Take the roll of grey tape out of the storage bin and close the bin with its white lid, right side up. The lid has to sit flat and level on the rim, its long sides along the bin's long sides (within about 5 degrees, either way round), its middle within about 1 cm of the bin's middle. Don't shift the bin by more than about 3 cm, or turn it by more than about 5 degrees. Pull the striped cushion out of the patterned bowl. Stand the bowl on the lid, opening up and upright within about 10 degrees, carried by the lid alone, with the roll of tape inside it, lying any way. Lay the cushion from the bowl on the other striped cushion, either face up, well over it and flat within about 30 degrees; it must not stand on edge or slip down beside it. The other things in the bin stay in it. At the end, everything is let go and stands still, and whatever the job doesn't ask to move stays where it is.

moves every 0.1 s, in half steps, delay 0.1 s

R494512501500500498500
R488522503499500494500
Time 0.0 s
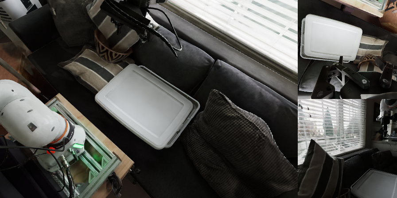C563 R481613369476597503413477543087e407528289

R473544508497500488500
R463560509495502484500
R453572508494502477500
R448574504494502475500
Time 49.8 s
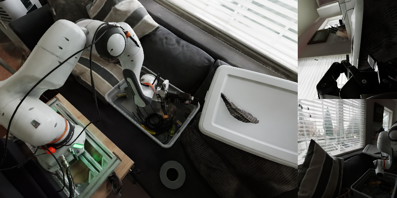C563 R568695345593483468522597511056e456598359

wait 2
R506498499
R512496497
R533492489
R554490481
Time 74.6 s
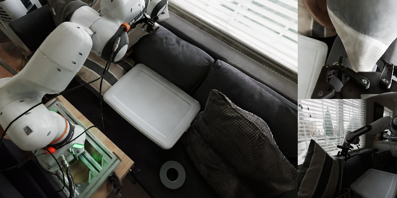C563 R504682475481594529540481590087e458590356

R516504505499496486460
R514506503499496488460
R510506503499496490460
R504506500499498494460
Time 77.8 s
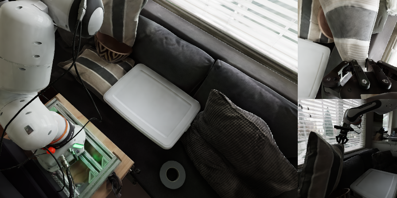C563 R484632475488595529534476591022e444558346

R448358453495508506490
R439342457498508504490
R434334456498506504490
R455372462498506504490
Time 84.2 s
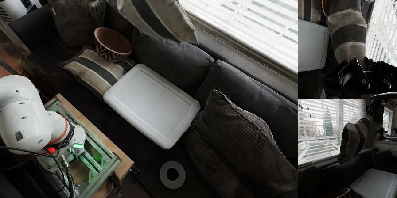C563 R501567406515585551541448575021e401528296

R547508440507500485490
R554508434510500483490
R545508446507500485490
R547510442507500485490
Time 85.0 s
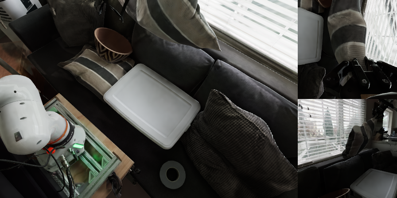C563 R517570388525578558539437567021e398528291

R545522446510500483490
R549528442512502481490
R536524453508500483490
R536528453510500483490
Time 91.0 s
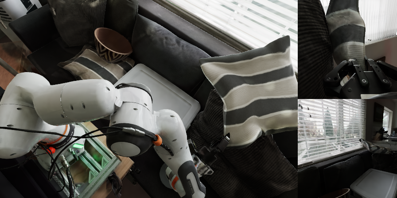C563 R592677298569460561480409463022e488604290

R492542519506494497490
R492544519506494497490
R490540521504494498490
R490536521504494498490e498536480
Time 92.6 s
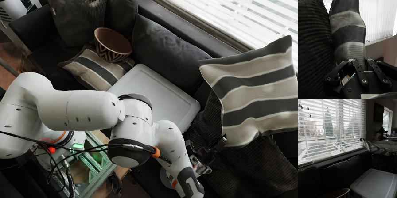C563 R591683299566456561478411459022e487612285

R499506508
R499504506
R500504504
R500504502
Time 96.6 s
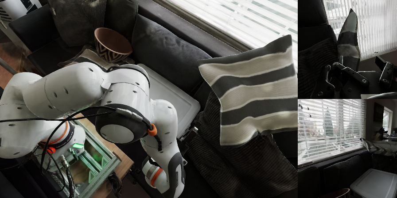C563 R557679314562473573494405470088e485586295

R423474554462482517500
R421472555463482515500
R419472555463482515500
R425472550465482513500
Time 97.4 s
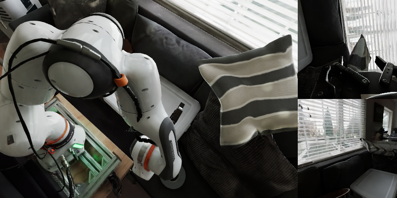C563 R536673331551505586515401498088e469559308

R433490558467482513500
R439494553469482513500
R443498557469482513494
R447502560469482513494
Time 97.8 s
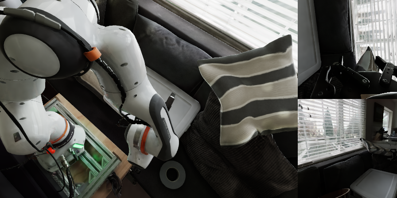C563 R526672342543521588522403512087e458548312

R449504558471482514495
R451506560471482514500
R450508562471482514500
R452508562471482512500
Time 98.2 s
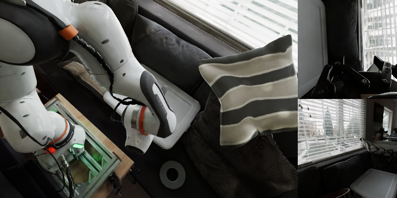C563 R517674352534535588528408526081e449542314

R452510564469482511494
R454510566469480511494
R456508564471482512495
R458508565471482512500
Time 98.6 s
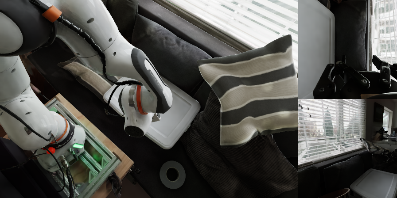C563 R509677362525546585533413538075e442538316

R458510565471482512500
R462510563471482512500
R468510566471480512494
R472510568469480511494
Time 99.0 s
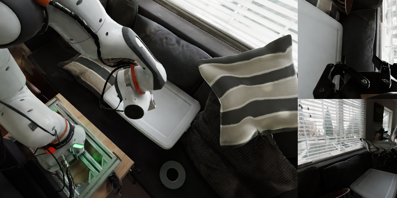C563 R497680375511559580537423552075e436536318

R476512568469482509495
R476512570469482509500
R474514574469482507500
R476516572471482508500
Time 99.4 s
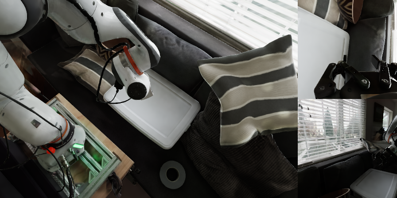C563 R489681385499569572538433564069e432536322

R478518574471484508494
R480524575469484507494
R482528573469484507500
R481530577469482507500e507530557
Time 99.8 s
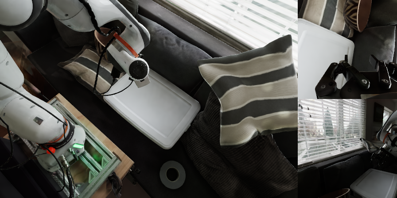C563 R480682395488575565537443573063e430537325

R483532579469482507500e509534561
R485532579471484508500
R487534581471484506495
R485534585473484506495
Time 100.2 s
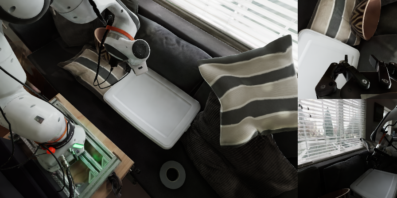C563 R471684406475582551534458584063e429540332

R482534587473484508500
R478536590475484508500
R478538590477486508500
R480538587479486506500
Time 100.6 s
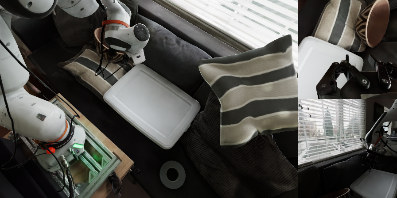C563 R463687417466586539531471591058e428544339

R478542588482486504500
R478542588482486504500
R478542588484486505500
R478546590484488503500
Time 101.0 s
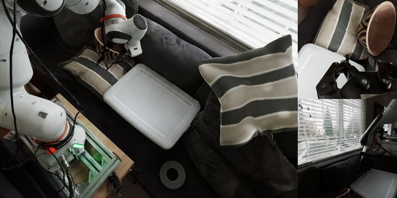C563 R455691427459586529527481594058e427550347

R478548590486488503500
R478548588486488501500e508576565
R479548584486488501500
R483544579488488501500
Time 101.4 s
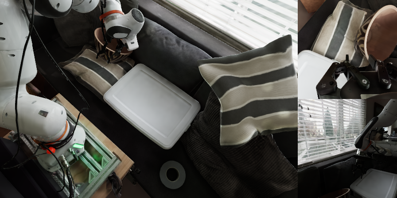C563 R447696438455586522524488596058e427557355

R492538570490490499500
R499534560492492499500
R504530552494492497500
R506526545494492497500
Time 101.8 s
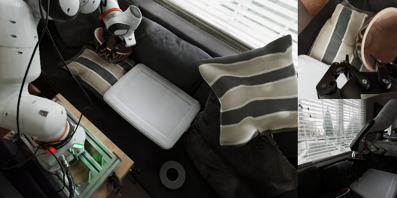C563 R442699445452586517522493597058e427563359

R509522539494492495500
R509520535494492495500
R507520533494492495500
R507520533496492496500
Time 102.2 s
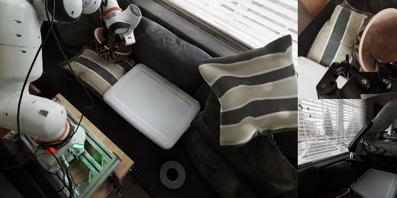C563 R440701449450585515521495598058e427567362

R507520531496492496500
R510518527496492496500
R514516521497494494500
R517514517497494494500
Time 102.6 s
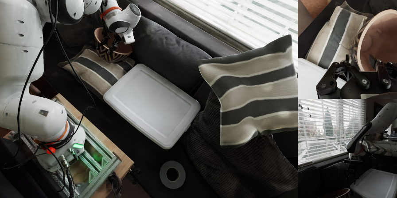C563 R439702451449585514520496598058e427569363

R517512515497494494500
R517512514497494494500
R519512514499494494500
R517510514499494494500
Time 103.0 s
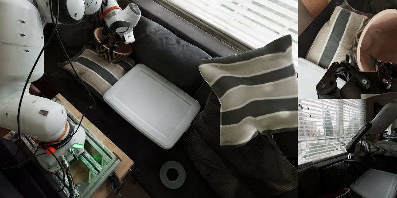C563 R439702452449585513519497598058e427570364

R513508509
R509504507
R504500502
hold
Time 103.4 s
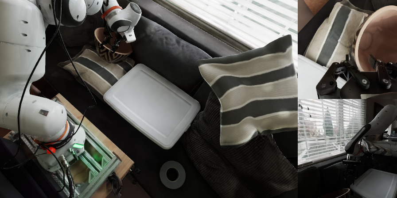C563 R441704453451586511517497598058e427572365

hold
R500498498
R500498496
R500498496
R498498498
R498498498
R498498498
R498498498
R486520503
R475544508
R463564513
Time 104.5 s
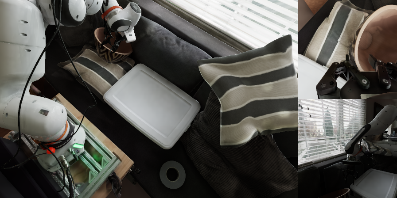C563 R441704453451587511517497599058e427573366

R458580520
R457590528
R457596534504504498500
R463584535506506501500
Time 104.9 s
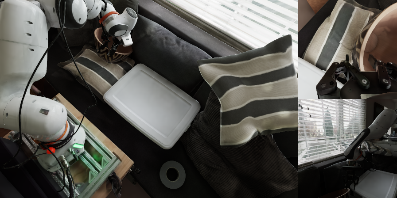C563 R435713452451587508515499599058e426577368

R473564534506506501500
R483546533506506501500
R493526532508506501460
R498514528508508501460
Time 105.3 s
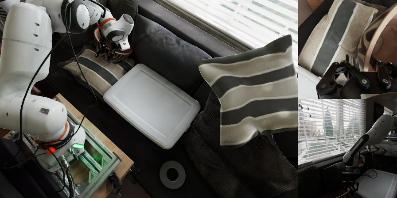C563 R430723454451587507514500599057e424585371

R498508526508508501460
R498506522508506501460
R498506522506506501463
R496508518506506503473
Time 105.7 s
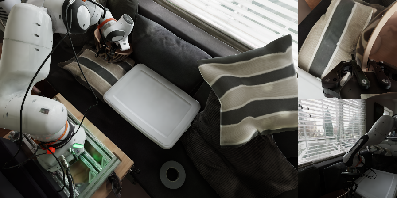C563 R430724455452587509515499599024e424586371

R495508510504504502482
R495508506504502502487
R495506506504502502487
R495506508504502502487
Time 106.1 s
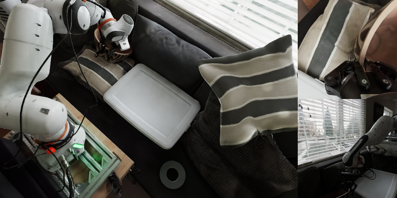C563 R430724456452587510517498599014e424586371

R495506508
R495506508
R495506508
R495506508
R496494504
R496480502
R495444494
R495408486
R498380472504502496490
R503356460506502495490
R515338439511502485490e481332418
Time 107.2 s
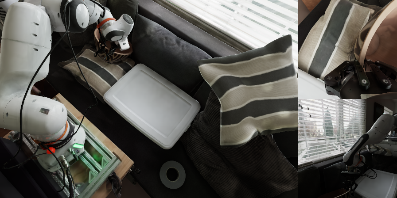C563 R430721455452587510518498598014e424582370

R513360447511500487490e484356426
R520360425514500481490
R535360415516498473486
R528380428514498479486
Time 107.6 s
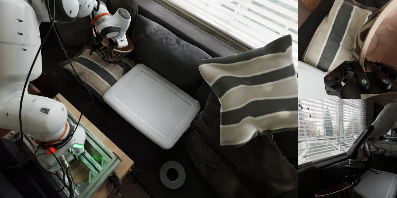C563 R433709448459590514521494598015e422568364

R537376417516498477486
R544388413516496479490
R550398408516496479490
R550404408514496481490
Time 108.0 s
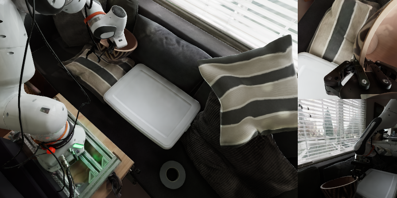C563 R438701440468593519522488597015e420557356

R552416414513496485490
R551424420513496487490
R555434424515496491490
R560440429515496493490
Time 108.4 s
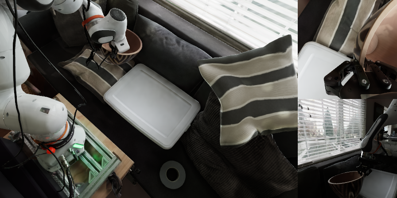C563 R446696427476595520521485597015e420549349

R566444429515496493490
R570446430515496493490
R568446434515498493490
R566446435515496493490
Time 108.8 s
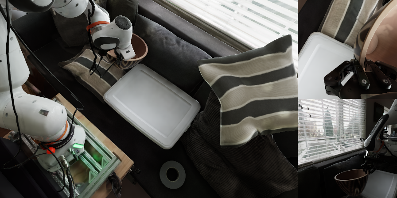C563 R455697415479595522521482596015e423546345

R566446437515496493490
R563446441515496493490
R563446439515496491490
R565446439515496491490
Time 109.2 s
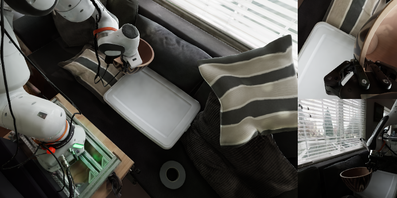C563 R466698403482596523521481596015e427545341

R563446441515496491490
R565448439515496493490e518464431
R565448439515496491490e518466431
R565448441515498491490
